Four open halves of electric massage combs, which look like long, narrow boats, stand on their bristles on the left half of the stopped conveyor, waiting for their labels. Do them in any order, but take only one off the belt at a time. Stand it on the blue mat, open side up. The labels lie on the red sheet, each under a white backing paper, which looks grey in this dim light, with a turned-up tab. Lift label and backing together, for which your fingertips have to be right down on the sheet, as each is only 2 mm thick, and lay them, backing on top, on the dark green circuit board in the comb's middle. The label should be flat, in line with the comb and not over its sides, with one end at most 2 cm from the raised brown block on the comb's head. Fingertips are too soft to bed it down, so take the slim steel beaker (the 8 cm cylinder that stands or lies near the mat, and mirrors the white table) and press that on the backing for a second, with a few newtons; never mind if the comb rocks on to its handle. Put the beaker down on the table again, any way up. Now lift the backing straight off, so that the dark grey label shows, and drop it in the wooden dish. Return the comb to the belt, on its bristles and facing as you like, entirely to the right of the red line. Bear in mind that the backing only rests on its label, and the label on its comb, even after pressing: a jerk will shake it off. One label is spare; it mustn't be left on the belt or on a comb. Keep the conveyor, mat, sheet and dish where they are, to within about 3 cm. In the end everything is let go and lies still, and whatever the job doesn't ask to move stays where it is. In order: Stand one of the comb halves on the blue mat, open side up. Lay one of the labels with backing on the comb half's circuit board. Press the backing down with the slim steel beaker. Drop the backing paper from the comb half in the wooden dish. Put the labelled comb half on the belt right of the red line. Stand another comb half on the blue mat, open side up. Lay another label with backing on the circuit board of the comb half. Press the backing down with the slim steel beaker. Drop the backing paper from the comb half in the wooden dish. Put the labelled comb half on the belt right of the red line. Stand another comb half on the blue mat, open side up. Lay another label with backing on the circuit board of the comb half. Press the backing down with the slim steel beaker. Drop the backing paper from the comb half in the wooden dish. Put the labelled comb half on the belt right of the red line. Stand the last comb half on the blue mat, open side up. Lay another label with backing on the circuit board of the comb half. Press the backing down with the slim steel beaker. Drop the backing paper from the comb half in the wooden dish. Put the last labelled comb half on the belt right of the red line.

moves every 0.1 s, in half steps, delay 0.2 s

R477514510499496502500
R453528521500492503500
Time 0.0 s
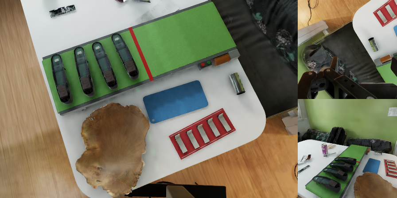C576 R589605281525597505405523522088e538537162

R415550540499486504500
R388566555499482507500
R369576563498482509494
R363582568500480510494
R363582570500480510493
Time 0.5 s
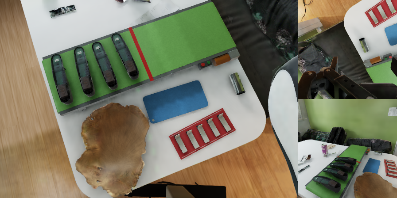C576 R577612286523597505403522514087e538536165

R363584570500480510500
R364582569497482510495
R363582570497482510500
R363580573497482510500
R363578578497480510500
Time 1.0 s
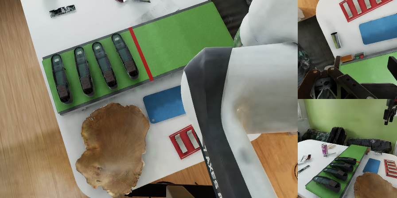C576 R550627297517598506401517499078e538536176

R362576582497480510500
R360576584497480510500
R359578585494482511493
R358578587494482511493
R357580588494482511492
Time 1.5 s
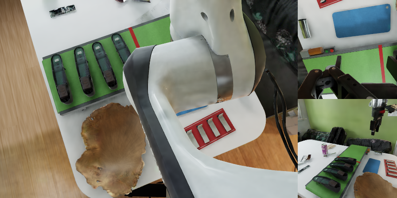C576 R524643308511599506402512484076e537538192

R355580590494482511500
R361588586494480511500
R366596586495480509500
R393612574494480508500
R419624564495478506500
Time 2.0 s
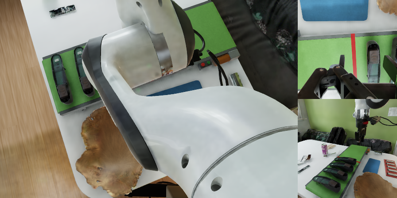C576 R498659319504600503405505470067e532546213

R453610550496482505495
R476592540499484504495
R490552533500488503500
R495518526502492501500
R499496524
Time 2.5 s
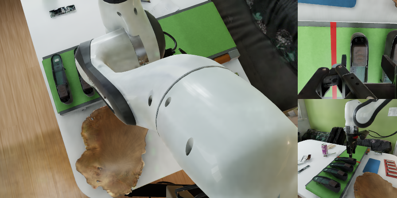C576 R486680325500600499408500461062e528557229

R500488520
R502490517
R502492514
R503496510
R502498507
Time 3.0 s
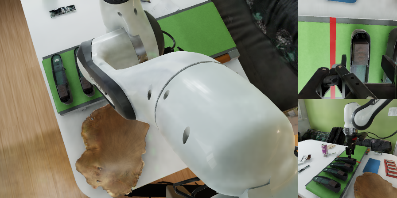C576 R485681327500600500409500459062e528559231

hold
hold
hold
hold
hold
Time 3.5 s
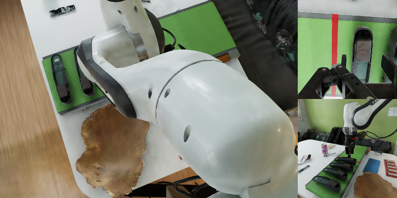C576 R485681328500600500409500458062e528560232

hold
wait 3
R501516498
R500530497500498500500
R500550497500496500500
R497566500502494501500
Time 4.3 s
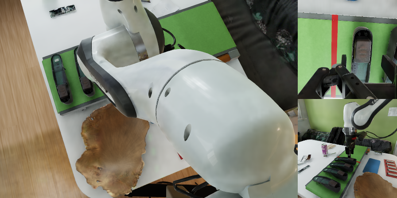C576 R485682328500600499409500458062e528560232

R495568503503494502500
R496566505503494502500
R496544505
R498524509
R497506510
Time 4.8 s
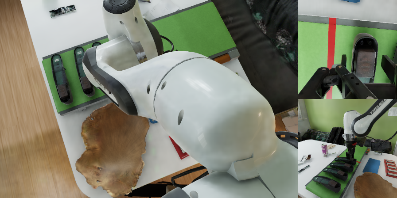C576 R485692327501600498411499455062e528564236

R499498512
R500498510504500501460
R499498507504500501460
R501500506504500501460
R500500503503500500460
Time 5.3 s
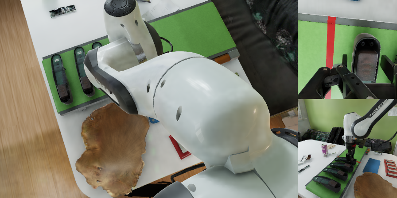C576 R485694327500600498411499455054e528565237

R503502500503500500460
R503500500503500500460
R503478500503500500460
R501456498
R504414495
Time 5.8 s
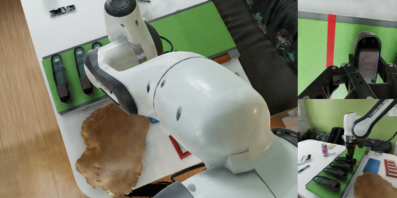C576 R485694328500600499411499455040e528565237

R503376492
R522370479497490498490
R536378467496478499490
R561418451494458501490
R584454439492440501490
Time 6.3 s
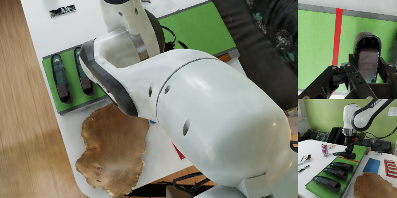C576 R486680331501600503413502452040e529560232

R601482427492430501490
R606494423492424501490
R605494425496422502490
R600492428498422503490
R598490430498422503490
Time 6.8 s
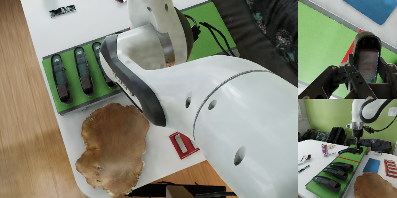C576 R503675325501600500439501421040e536553225

R597488429498422503490
R597488431500422503490
R596488433500422503490
R592494435500420503490
R585500437500420503490
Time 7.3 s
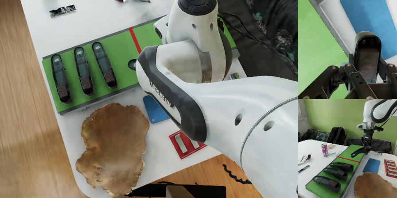C576 R524676317501600499486499401040e542548218

R568524446500438503490
R552544454500454503490
R524574466500474503490
R509596476500486503490
R499598489499494502490
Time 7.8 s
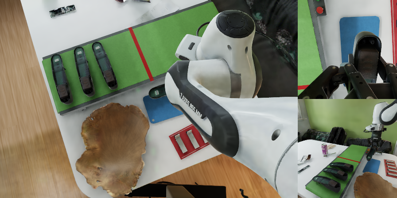C576 R540681309501600500528499404040e546546214

R497594495
R497576500
R495562503
R494542508
R493530509
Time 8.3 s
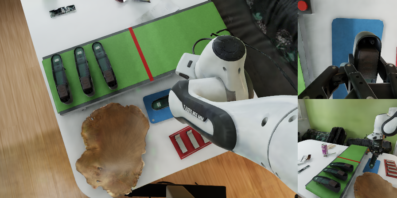C576 R542698305500600499534499406040e550551222

R493520512
R496518512
R497512510
R497506510
R495502509
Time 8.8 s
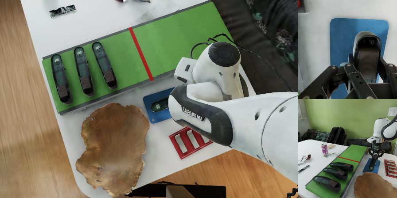C576 R541704305500600499535499406040e551554226

R495498509
R497498508
R497498508
R496500505
R498500503
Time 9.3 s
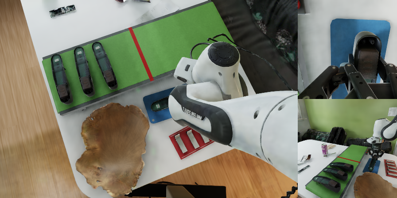C576 R541704306500600499534499406040e551555227

hold
hold
hold
hold
hold
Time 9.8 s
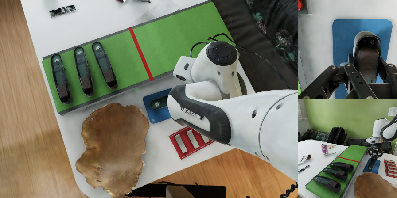C576 R541704307500600500532500405040e550555227

hold
R500498497500500500518
R500498497500500500518
R500498497500500500518
R500498497500500500512
R500478497
R500460497
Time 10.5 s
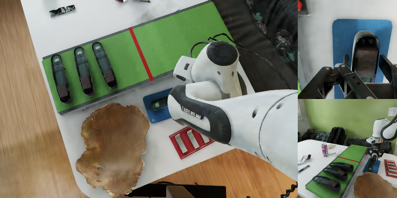C576 R541704307500600500532500405056e550555227

R505432494
R509410489
R518418481501520498500
R528434471502540497500
R538460458502560494494
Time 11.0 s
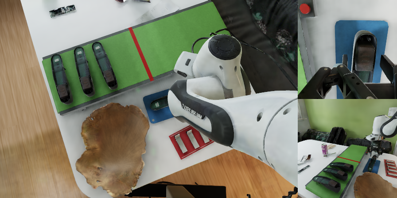C576 R542697308501600500531499405058e550552224

R544480448501572493494
R549490444499578492492
R551494446497580490500
R552494447497580490495
R554492448497580488500
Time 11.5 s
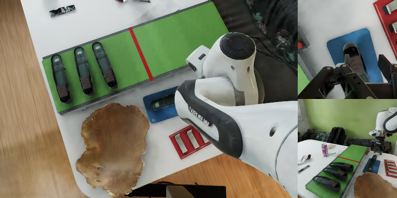C576 R550691304506600499492499400050e548548217

R554492448496580489495
R552492450496580489500
R550496450495580491494
R546500452493580489500
R540506453492578491494
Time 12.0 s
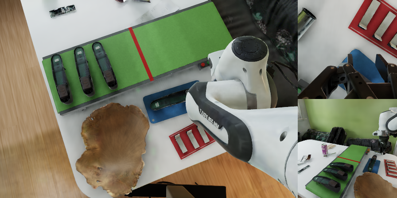C576 R560692297510599492443499418044e548547216

R533512458492576494500
R531532461495552496500
R528550461497532500500
R521574460498516503500
R514590463500508503500
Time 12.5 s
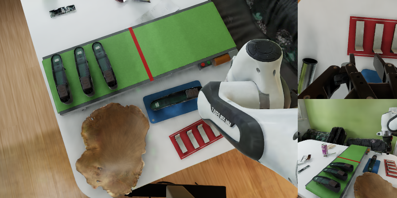C576 R569693289511598483414501450037e549547216

R509590466
R508584471
R505558481
R503534490
R501514496
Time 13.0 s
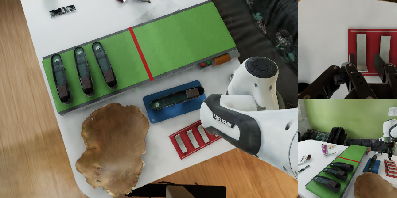C576 R572707283510598481411500454037e552552223

R501506498
hold
R501504496
R499504494
R499502494
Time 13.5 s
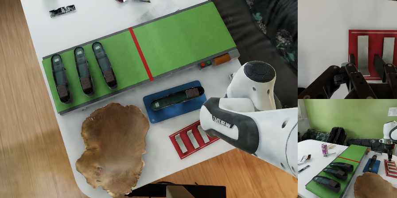C576 R573710283509598482411500454037e552553225

R501500496
hold
hold
hold
hold
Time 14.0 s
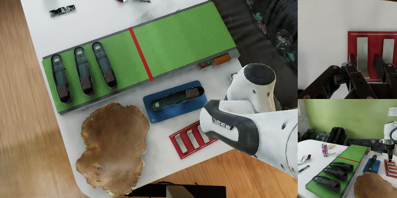C576 R573710282509598482411500454037e552553225

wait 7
R500502497500496500500
R502508494500492500500
R503512490499490502495
R503516490499490502495
R503518492499492502500
R502520497500494503500
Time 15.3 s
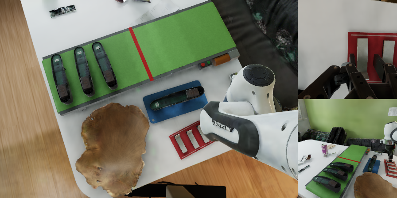C576 R573710281510598482412500452034e553553224

R501522498
R503524500
R503526500
R502528501
R502526501
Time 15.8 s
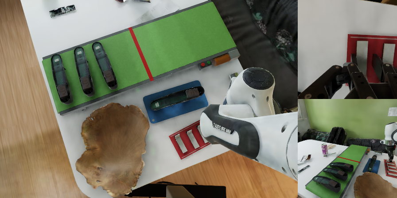C576 R573712281510598483413500451032e553553225

R503522502
R503518502
R505516504
R505514504
R505514504
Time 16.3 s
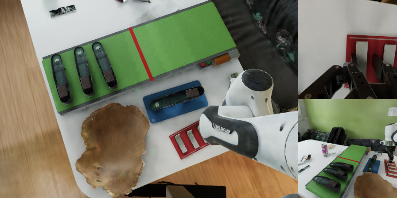C576 R573713280510598483413500450032e553554226

R500500500500500500500
hold
hold
hold
R500500500500500500467
R500502500500500500467
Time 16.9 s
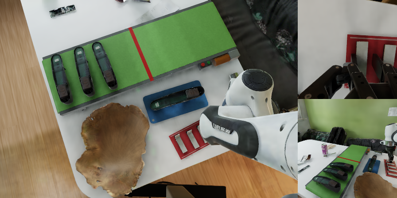C576 R573713280510598483414500450032e553554226

R498502499500500500470
R500502497500500500480
R500502497500500500481
R500502497500500500481
R500502497500500500481
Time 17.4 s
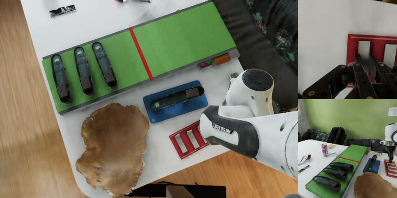C576 R573713281510598483414500450018e553553224

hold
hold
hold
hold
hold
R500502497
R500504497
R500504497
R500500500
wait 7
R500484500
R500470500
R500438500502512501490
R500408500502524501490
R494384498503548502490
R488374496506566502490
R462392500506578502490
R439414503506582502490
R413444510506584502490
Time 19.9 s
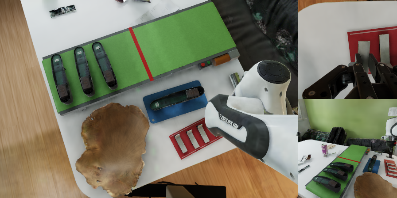C576 R574701283505599485404501471014e551549219

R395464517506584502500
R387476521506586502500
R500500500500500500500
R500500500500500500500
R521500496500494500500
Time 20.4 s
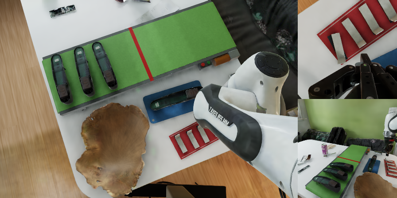C576 R560695287498599489402500518000e547545214

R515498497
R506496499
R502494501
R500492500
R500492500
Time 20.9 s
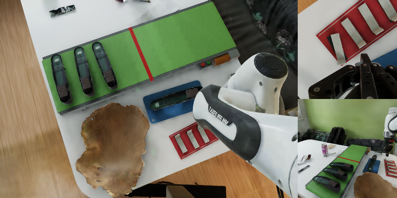C576 R561696287498599489402500518000e547546214

R515498497510482497514
R531504494520468498511
R545510485531456499524
R553514475536448500514
R548516474539444503527
R537516476536450506518
